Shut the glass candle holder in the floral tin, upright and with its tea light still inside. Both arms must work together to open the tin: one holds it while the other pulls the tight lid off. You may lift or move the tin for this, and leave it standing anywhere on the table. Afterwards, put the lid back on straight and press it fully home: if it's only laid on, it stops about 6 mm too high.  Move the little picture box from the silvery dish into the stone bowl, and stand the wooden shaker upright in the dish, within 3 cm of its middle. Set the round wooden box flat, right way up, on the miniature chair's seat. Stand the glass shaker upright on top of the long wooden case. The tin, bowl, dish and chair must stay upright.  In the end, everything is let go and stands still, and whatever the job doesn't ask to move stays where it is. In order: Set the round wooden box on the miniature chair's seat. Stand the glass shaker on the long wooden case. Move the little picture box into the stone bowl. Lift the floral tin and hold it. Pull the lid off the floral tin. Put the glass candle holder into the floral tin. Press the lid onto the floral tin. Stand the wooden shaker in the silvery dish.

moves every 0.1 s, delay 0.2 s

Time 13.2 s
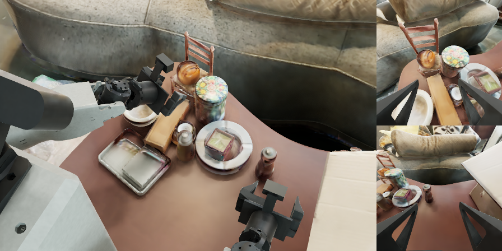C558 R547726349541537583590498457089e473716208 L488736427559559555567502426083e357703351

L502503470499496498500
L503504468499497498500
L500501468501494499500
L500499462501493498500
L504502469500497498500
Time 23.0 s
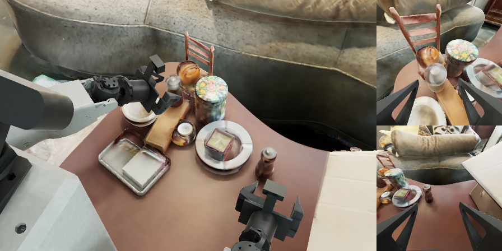C558 R547726349541537583590498457089e473716208 L484743433571553546555499416083e357706347

L517497468498494500500
L529501463497494499500
L525501472498495500500
L525500473498495500500
L524499475498492500500
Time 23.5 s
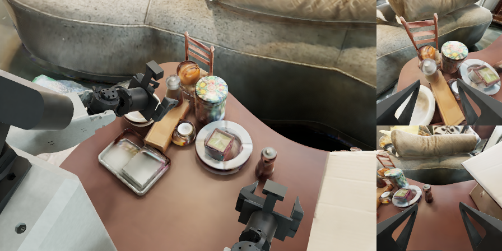C558 R547726349541537583590498457089e473716208 L485738423564555554564501423077e356709339

L526500472498491500500
L523499476498496499500e519510490
L523499476498496499500e519508492
L519499480499493501500
L523496480500490501500
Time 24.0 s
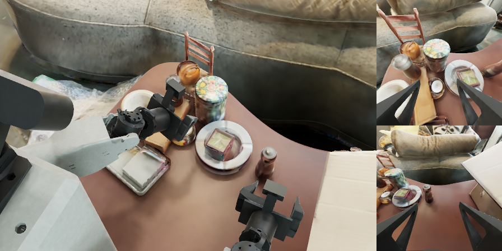C558 R547726349541537583590498457089e473716208 L496740409557558558572499431077e368717330

L523497479498495499500
L523501474498496499500
L520502476499493501500e529509478
L522501476499491501500
L523499478498496499500
